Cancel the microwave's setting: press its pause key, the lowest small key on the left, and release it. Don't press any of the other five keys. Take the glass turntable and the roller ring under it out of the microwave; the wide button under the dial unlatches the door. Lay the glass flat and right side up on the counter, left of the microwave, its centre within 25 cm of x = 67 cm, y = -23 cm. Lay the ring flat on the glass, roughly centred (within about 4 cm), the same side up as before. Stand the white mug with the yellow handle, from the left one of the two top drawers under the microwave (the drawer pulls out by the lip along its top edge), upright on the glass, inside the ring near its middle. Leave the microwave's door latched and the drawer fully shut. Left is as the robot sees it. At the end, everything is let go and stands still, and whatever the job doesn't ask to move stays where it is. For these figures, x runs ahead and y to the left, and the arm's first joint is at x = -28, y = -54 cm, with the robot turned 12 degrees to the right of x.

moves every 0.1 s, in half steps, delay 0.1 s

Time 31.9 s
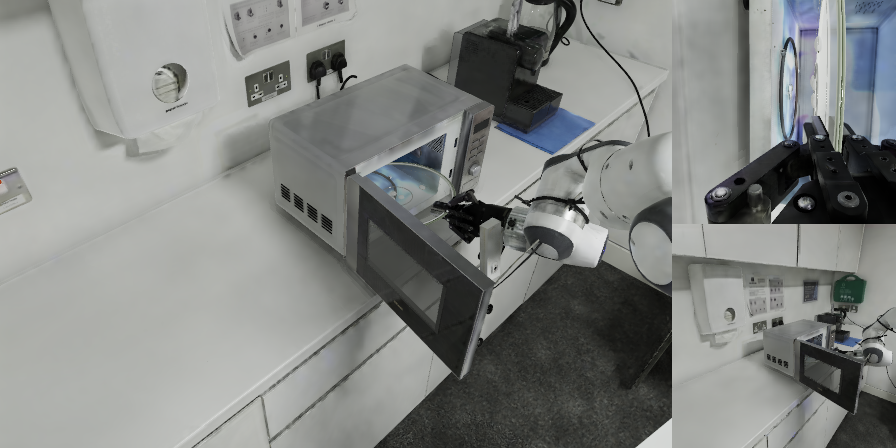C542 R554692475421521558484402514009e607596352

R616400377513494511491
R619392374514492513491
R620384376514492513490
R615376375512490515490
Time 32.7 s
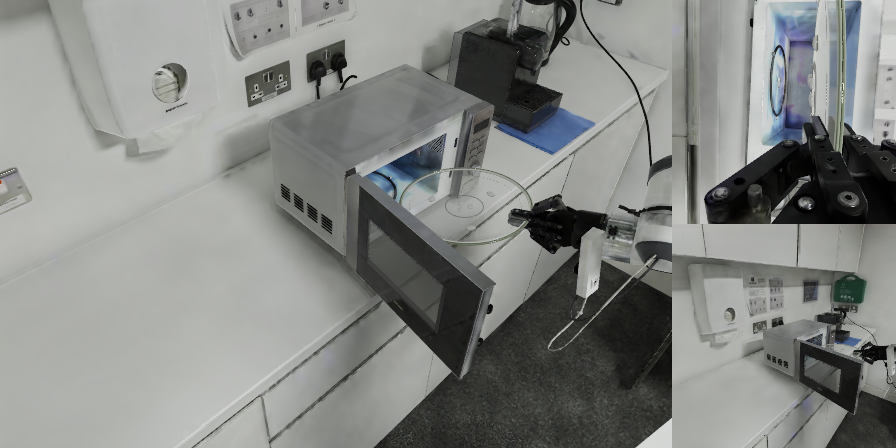C542 R586675451418522553481402511009e628584326

R495298443508490514490
R486300448506492513490
R466322445505492511490
R451342443505492511490
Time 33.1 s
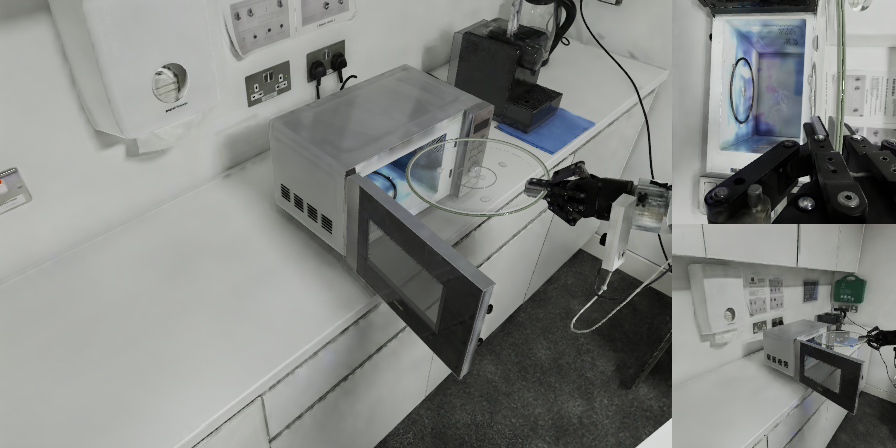C542 R587652447416519550483402509009e634583310

R423380430505490509490
R401410419504490507490
R380438408502490506490
R367454399502490508490
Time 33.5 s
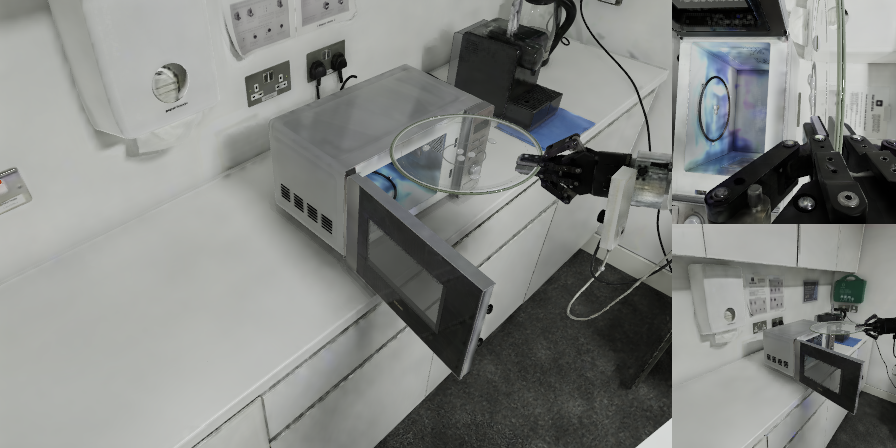C542 R576637441414519547483402508009e636584300

R362458397503492510490
R362458397503492512490
R367458399503494512490
R371458400503494512490
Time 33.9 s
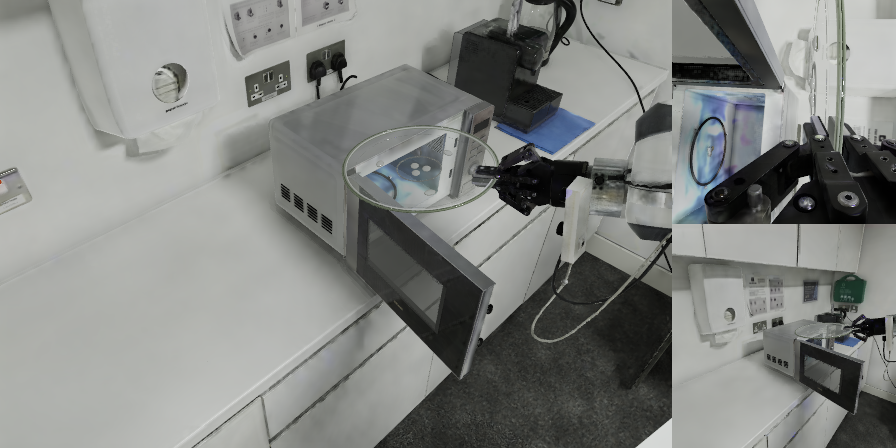C542 R554636429412521542481402508009e636586294

R372458404503494510490
R375458405503492510490
R375460412503492510490
R374460418503492510490
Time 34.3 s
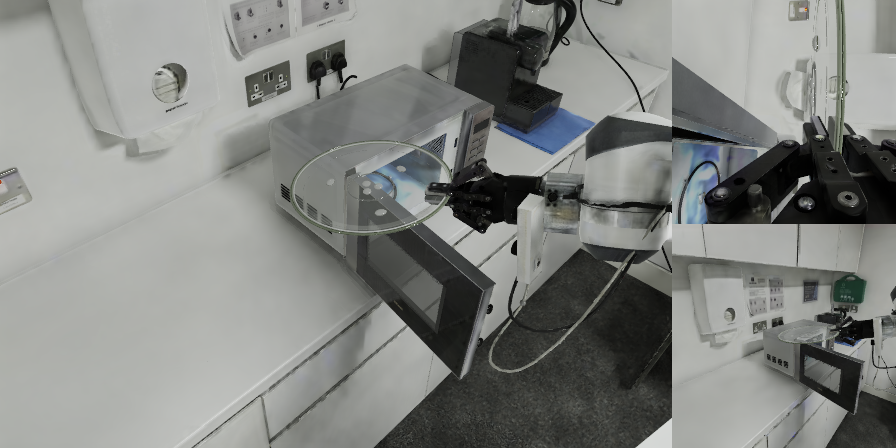C542 R533635416410522538480402508009e635586292

R371464429505492509490
R366472441505492509490
R363486452506490507490
R359496462506490507490
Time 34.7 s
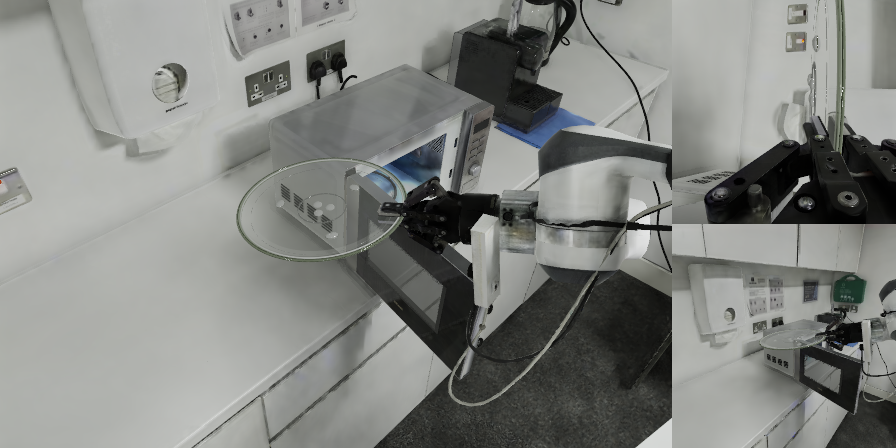C542 R513635403408522533480402508009e632585293

R356508473505488505490
R354514480505488505490
R351520485505486505490
R348524489506486507490
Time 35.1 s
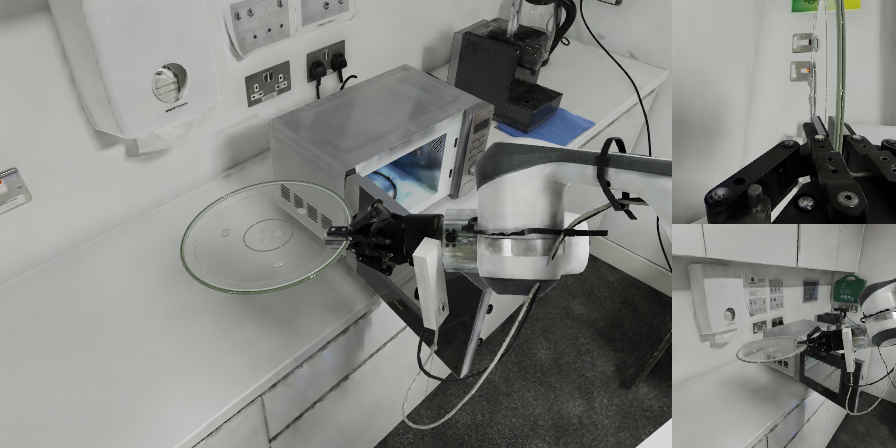C542 R493640395406523526478403507009e623584302

R346526490504486507490
R345528492504486507490
R344528491504486505490
R342528491506486507490
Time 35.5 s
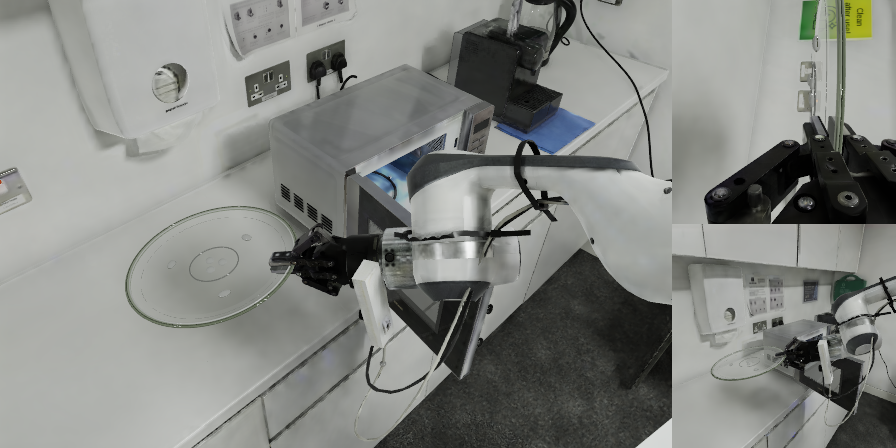C542 R472649390404524517477403506009e611584315

R342526489506486507490
R340526490504486507490
R348534491504488507490
R357542493504488505490
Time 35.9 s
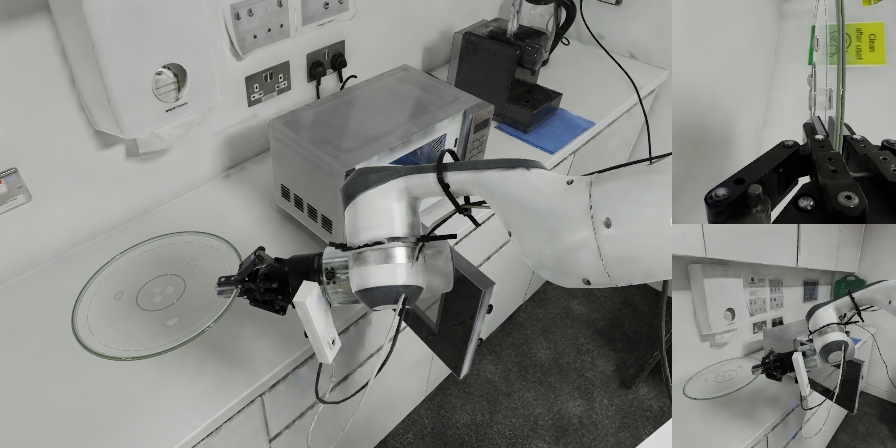C542 R451658386404525509475403504009e597590329

R381560497505490505490
R401574500507492502490
R431594504507494502490
R453606509506496500490
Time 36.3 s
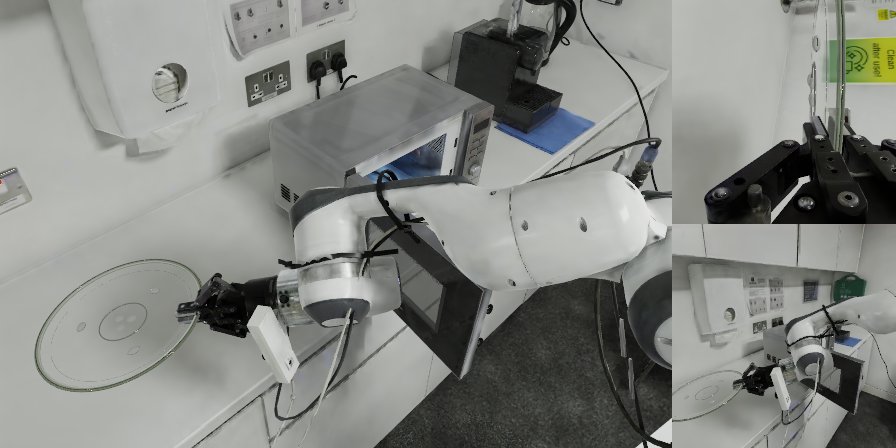C542 R435672383404527503473404504009e584599339

R470614512507498502490
R480612512505500503490
R482588511505500505490
R482564509506500507490
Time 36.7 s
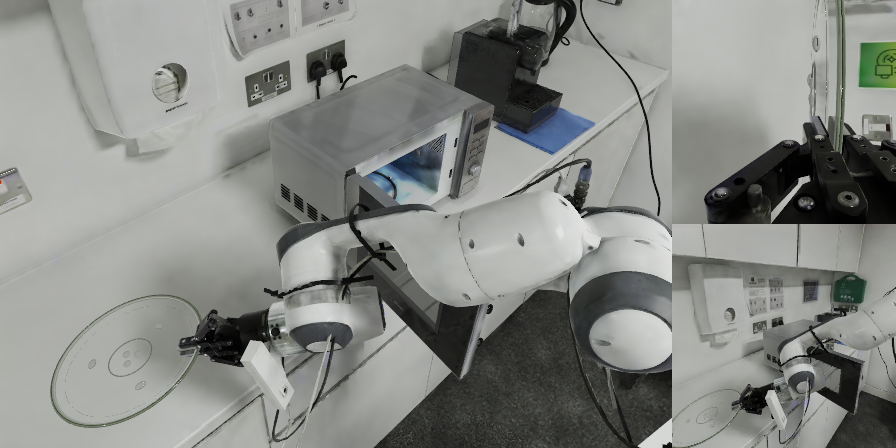C542 R433695383406533502467406504009e575608345

R481536507506500507490
R481520505505498505490
R483512505504498501491
R488518503505496496491
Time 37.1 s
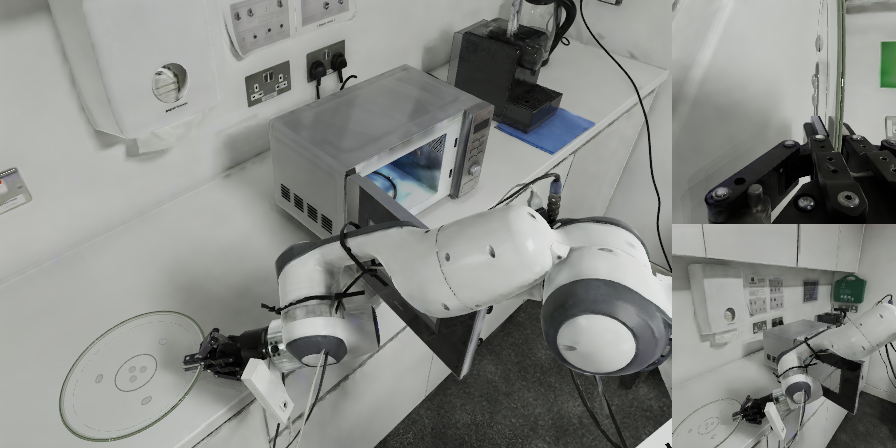C542 R432706384406535502466406503009e571614348

R492524502503492487517
R494526502500488477518
R495524504495484468518
R496524501493480460509
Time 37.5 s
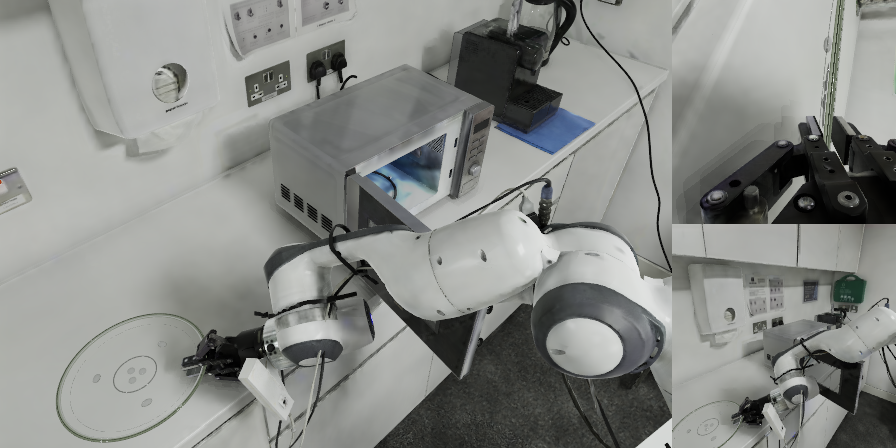C542 R431710385409541498459409501021e569616348

R498518499496486470500
R499514496497492482500
R500512494497496490500
R504514493
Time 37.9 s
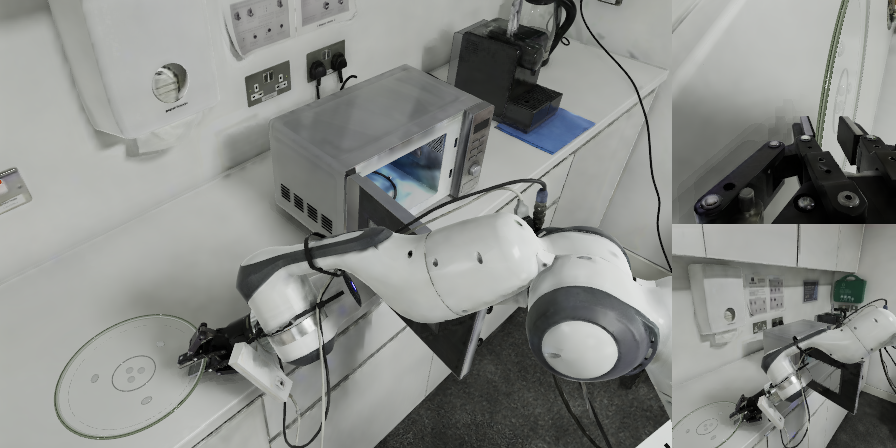C542 R431711386416553492447415500026e568618348

R505512495
R505512495
R505508495
R502506493
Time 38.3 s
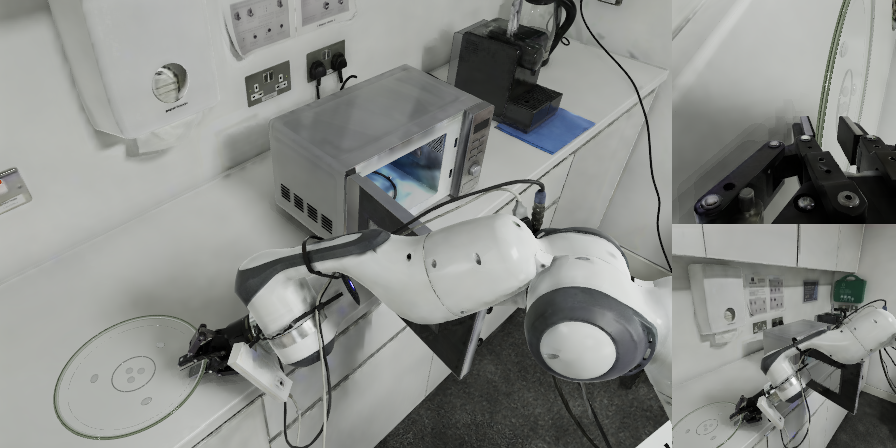C542 R431712386416554491446416500026e568618348

R503502495
R503500495
R503498497
hold
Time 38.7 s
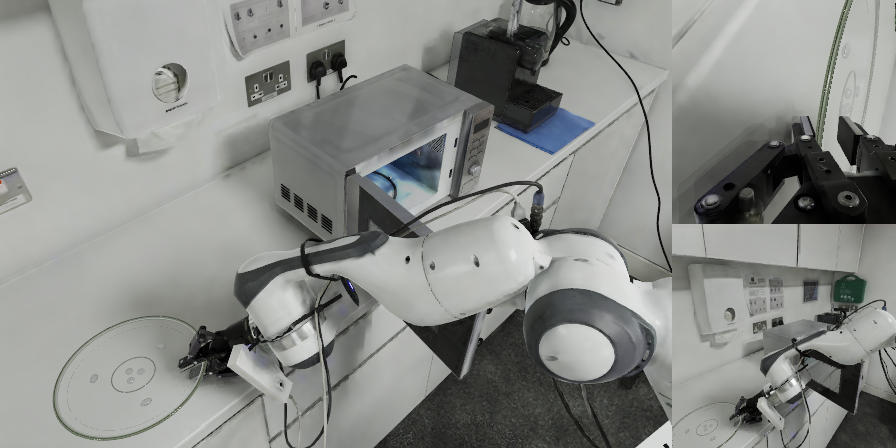C542 R431712385417555491445416500026e568618348

hold
hold
hold
hold
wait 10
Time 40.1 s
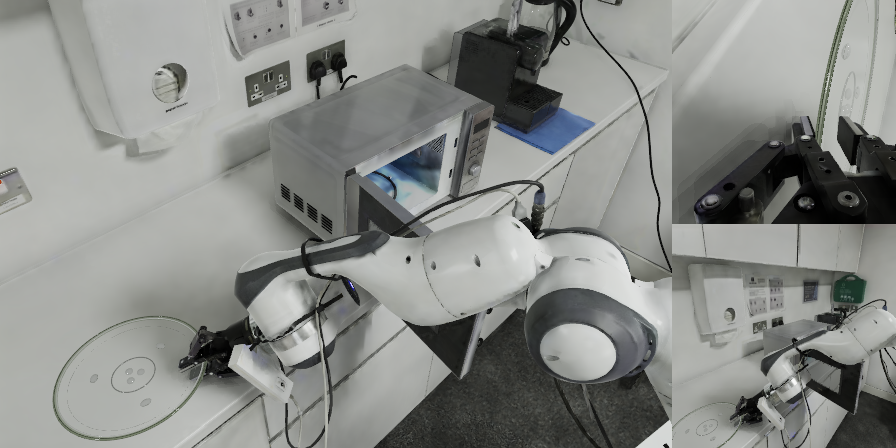C542 R431712385417555490445416500026e568618348

hold
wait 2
R517500502
R534500501498498501500
R550500501498496499500
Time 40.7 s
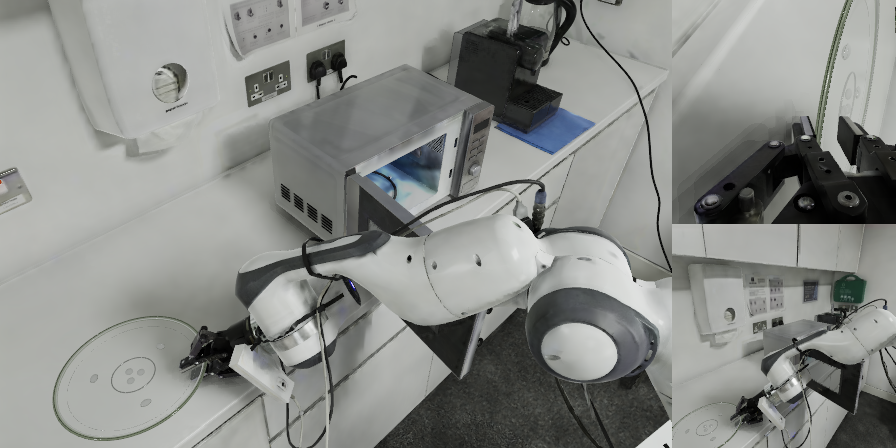C542 R432712385417555490445417500026e569617348

R558496501
R560482498498498499500
R557466495
R543422490494500500500
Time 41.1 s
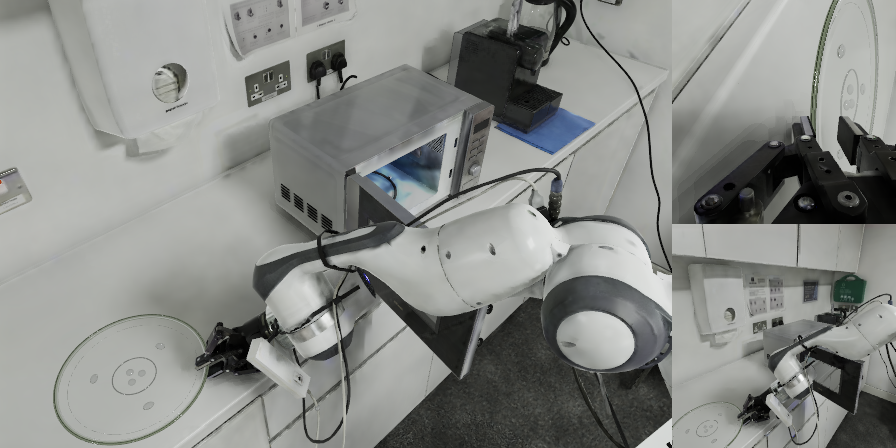C542 R439711386418556488444417501026e573613348

R534386487490504501500
R527358484487506499500
R525346485487508497500
R525346485485508498500
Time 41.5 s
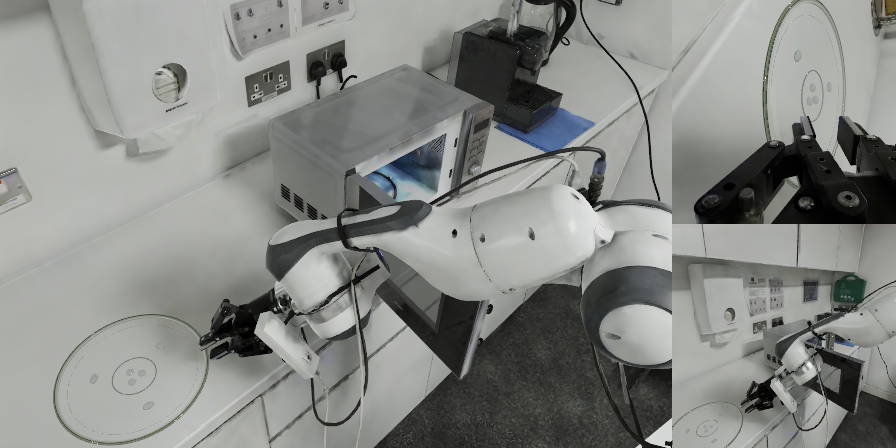C542 R443694386417554487445417506026e580604343

R525350487485510498500
R526358491485510498500
R528362495484510496500
R535376505483512498500
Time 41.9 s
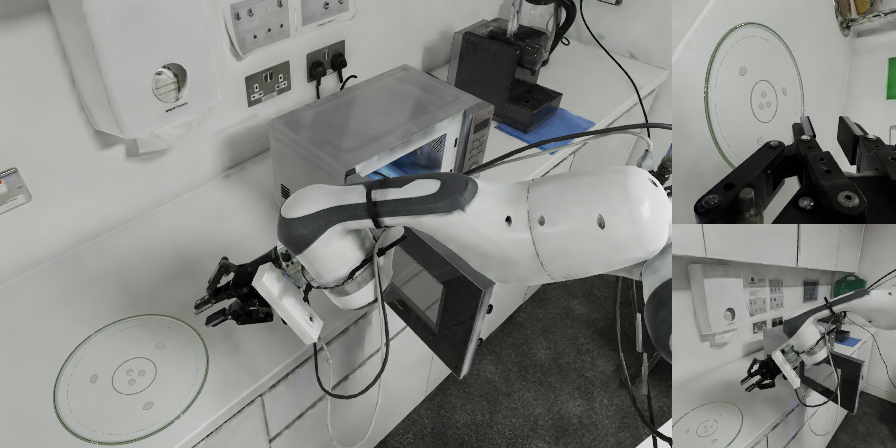C542 R445669384416553486445418515026e589595335

R541388514481516499500
R557410528480518501513
R569426539478520502514
R587448555476524502511
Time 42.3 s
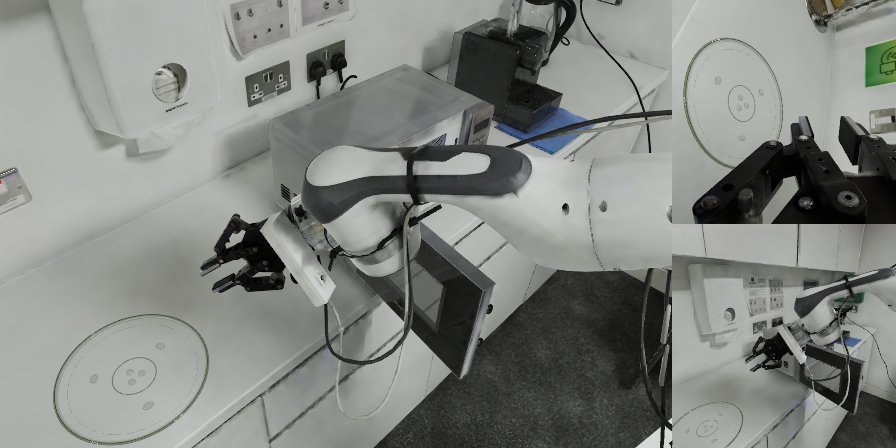C542 R452651387415551488447420528032e597589329

R599462566474528503500
R612478575472532505500
R617486580469534508500
R620490582470534510500
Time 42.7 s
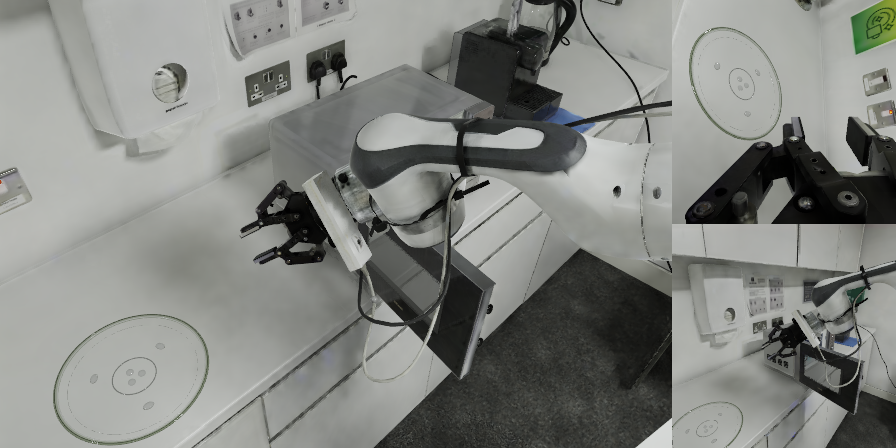C542 R468645398414550494453424545040e606586324

R620492583470534510500
R620490583470536512500
R618488584470536512500
R616486585470536512500
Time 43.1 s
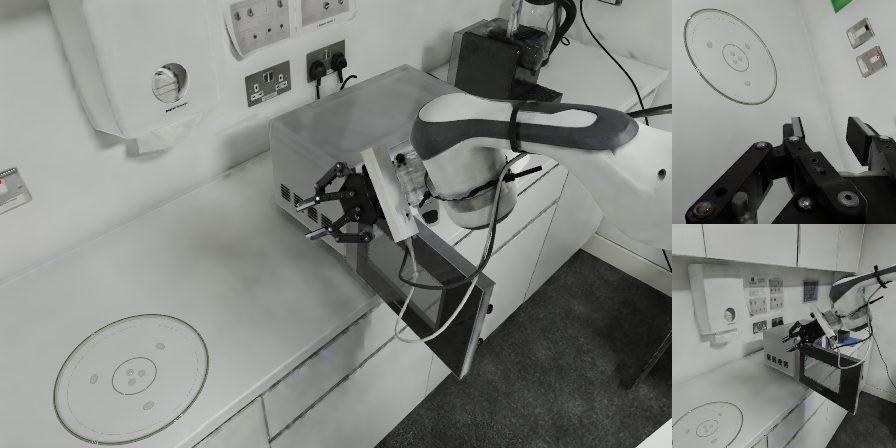C542 R488645412412547502465432564040e613584321

R617486586470536512500
R615486589470536512500
R613486589470536512500
R612486592472536512500
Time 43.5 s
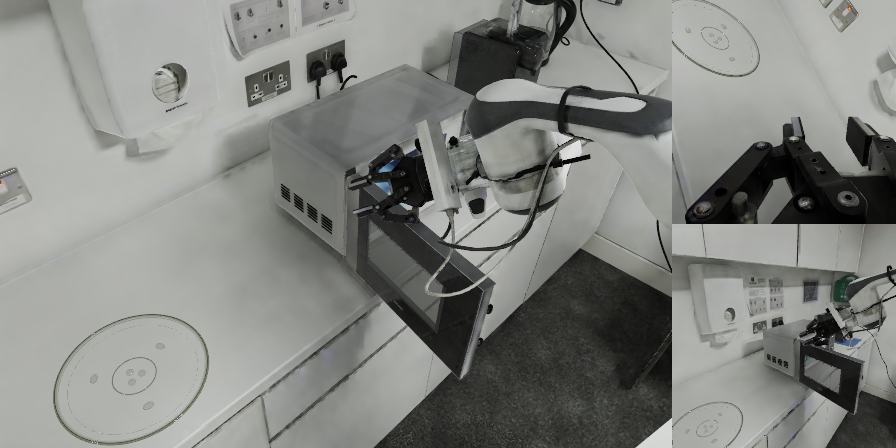C542 R508644425412545511481442579040e618583318

R610488592472536512500
R599498591472534512500
R591510589472532512500
R573532586472530512500
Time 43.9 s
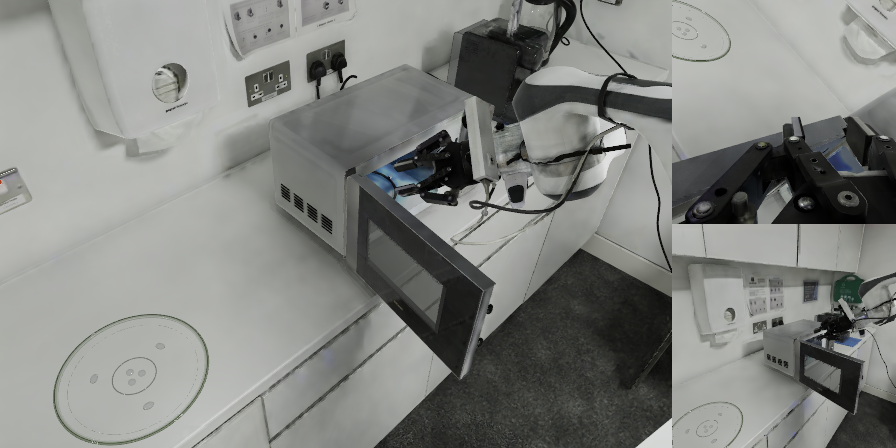C542 R527643438412543521499455589040e621583318

R556550584470530512500
R531578583471528514500
R512598584469526517500
R491622581469524517500
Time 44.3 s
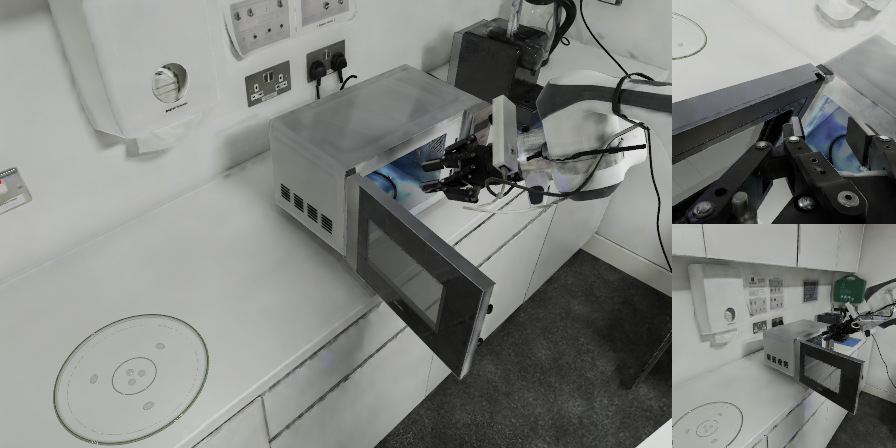C542 R538650447414543527515470594040e621583322

R478640579470524519500
R466644582472522518500
R457644586476522519500
R443632596486518518500
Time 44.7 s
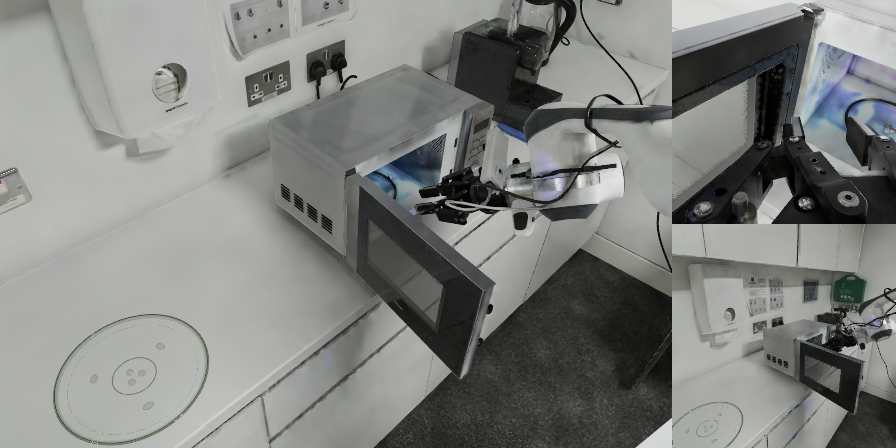C542 R538670452413540529528490596040e616586333

R431624604493516519500
R414612612501512518500
R402604620505510517500
R397596623509508516500
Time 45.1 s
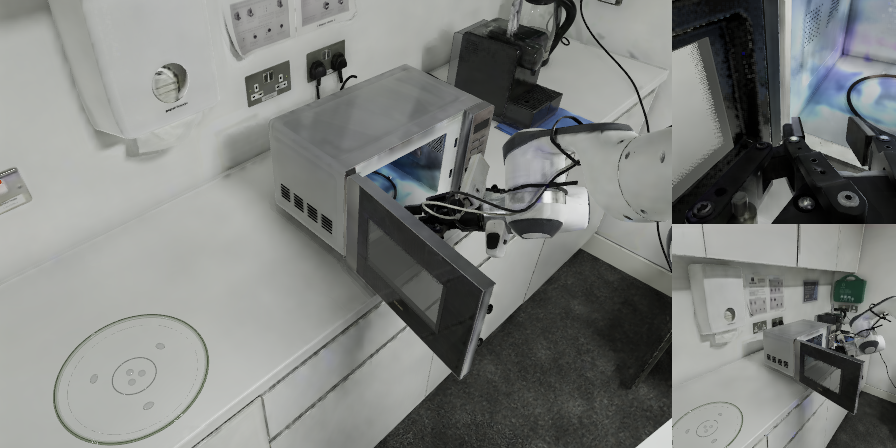C542 R531686461412534533535501594040e608593348

R393592624511508516500
R399576623511506511500
R403562617510506506500
R409548614509504504500
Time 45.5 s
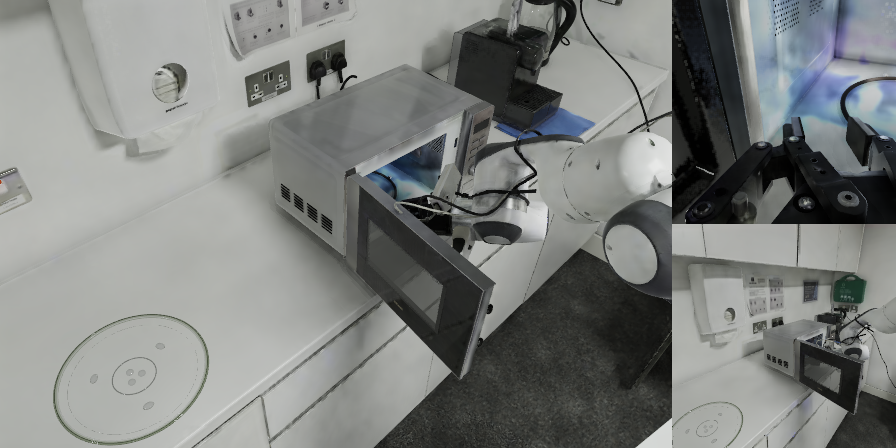C542 R519696474410527535537503593040e601605362

R410540611508506500500
R431536589504506499500
R451534565504508499500
R468532544501506498500
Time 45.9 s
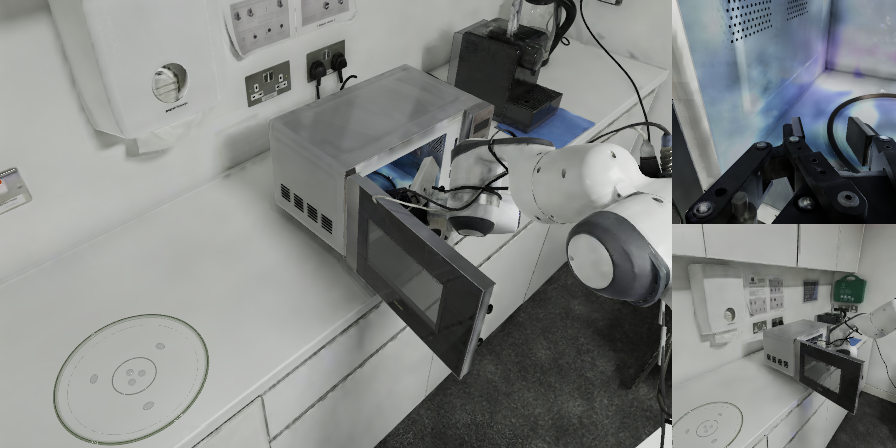C542 R510698485409524535536501593040e596614370

R480530532501506498500
R485528527501506498500
R486528525501506496500
R484524519499506498500
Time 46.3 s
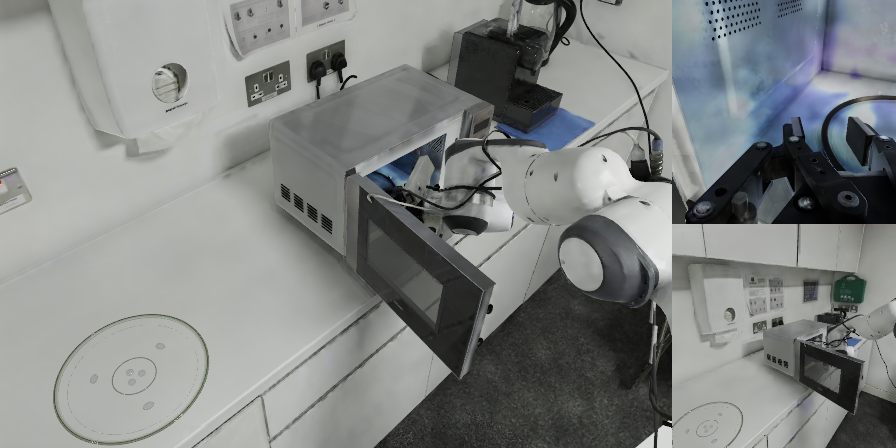C542 R508699487410525536537501593040e595617372

R485514514
R490504509
R497498505
R502494501
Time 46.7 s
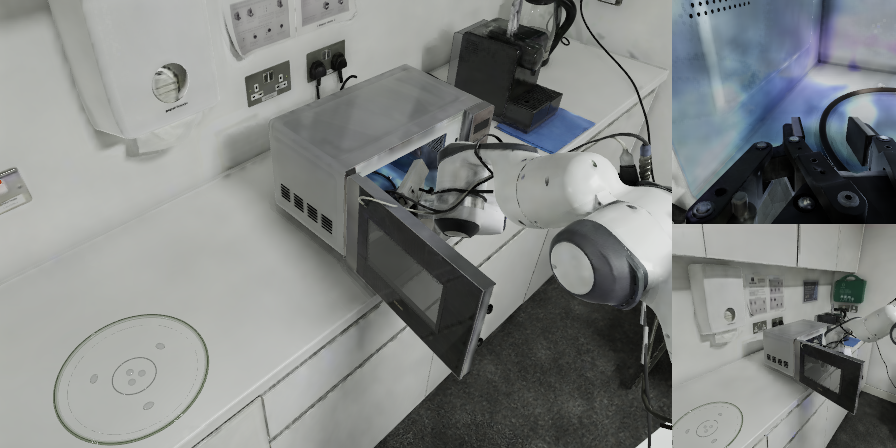C542 R506702489411526537539501592040e594620373

R504494499
R503496497
R505498496
R505498496
R505498496
R505498496
R505498496
R503498497
R503498495
R503498495
R503498495
R503498495
R501498496
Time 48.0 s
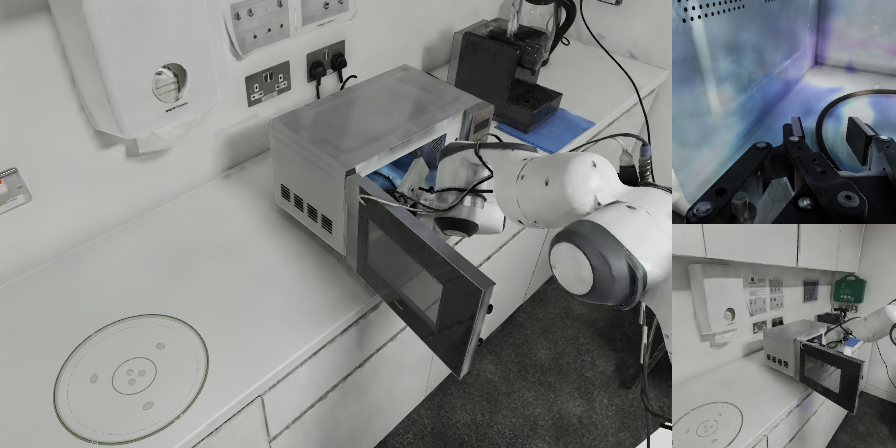C542 R506702490411525538539501592040e594620373

R501498496
hold
hold
hold
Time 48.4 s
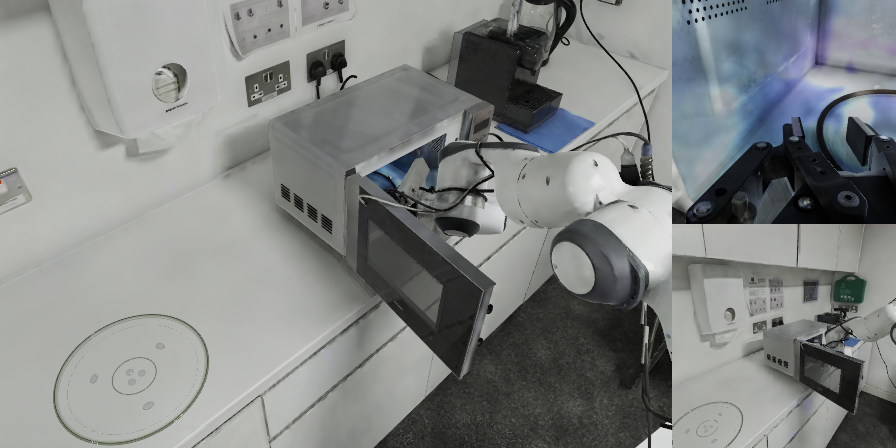C542 R507702490411525538539501592040e594620373

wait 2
R496506501499500496500
R492510502498500492500
R492512502497500490500
R488518503496498486500
R486520504496498485500
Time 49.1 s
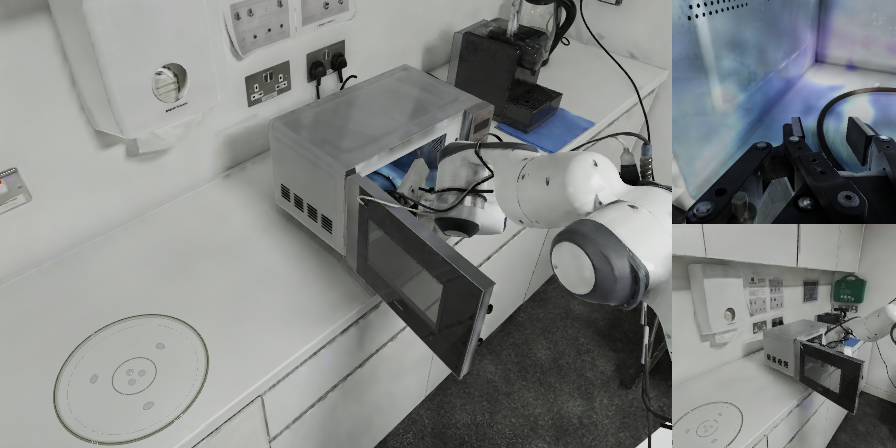C542 R507702489411527538539500592040e594620373

R487518506494498485500
R488518509495500489500
R489520511494500493500
R491526513495500495500
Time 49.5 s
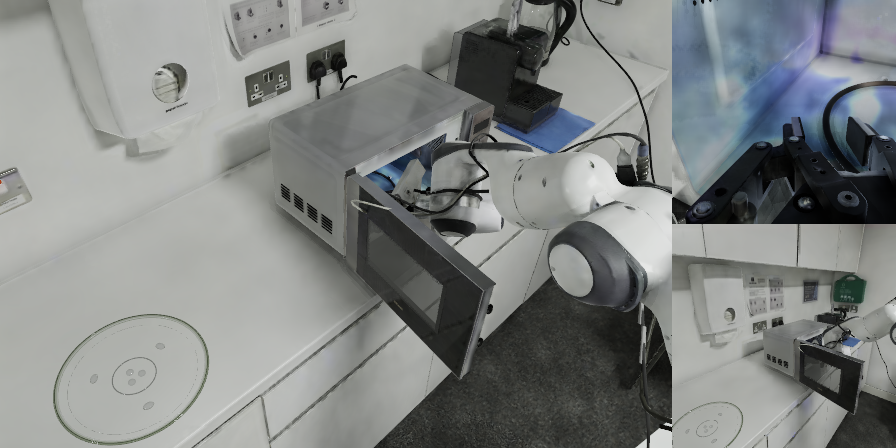C542 R506704489412531538539498592040e593620372

R493530512495500495500
R493534512495500495500
R491536513495500495500
R492538515
